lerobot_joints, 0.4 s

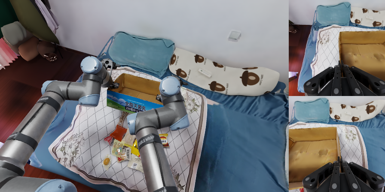R joints -58 -107 -88 -61 80 32, 662 -59 251, 30 -3 -95, -3 -100 2, 5. L joints -76 -102 -95 -56 88 10, 657 277 255, 30 4 -95, 6 -100 -2, 6. Camera 225 -71 1040, 48 16 -86, 32 -95 0
{"right_j1.pos": -57.9, "right_j2.pos": -107.4, "right_j3.pos": -87.6, "right_j4.pos": -61.0, "right_j5.pos": 79.6, "right_j6.pos": 31.9, "right_grip.pos": 6, "left_j1.pos": -75.9, "left_j2.pos": -102.3, "left_j3.pos": -94.7, "left_j4.pos": -55.7, "left_j5.pos": 87.9, "left_j6.pos": 10.4, "left_grip.pos": 6}

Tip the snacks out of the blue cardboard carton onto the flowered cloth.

{"right_j1.pos": -57.2, "right_j2.pos": -109.1, "right_j3.pos": -92.7, "right_j4.pos": -47.5, "right_j5.pos": 75.4, "right_j6.pos": 30.8, "right_grip.pos": 0, "left_j1.pos": -75.1, "left_j2.pos": -104.0, "left_j3.pos": -100.5, "left_j4.pos": -40.6, "left_j5.pos": 85.7, "left_j6.pos": 10.3, "left_grip.pos": 0}
